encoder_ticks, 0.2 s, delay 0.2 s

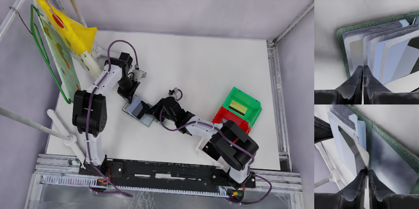R joints 49 116 57 23 -9 82, 281 114 28, 39 71 -59, -29 -51 -81, 4. L joints -10 123 92 -66 17 20, 331 205 28, -17 -27 -95, -46 -83 32, 0. Camera 44 49 966, 28 2 -96, 7 -100 0
2603,3370,2695,2304,1941,2985,4,1934,3444,3092,1297,2241,2273,0

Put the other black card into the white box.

2601,3363,2694,2293,1938,2975,0,1933,3445,3067,1328,2232,2273,0
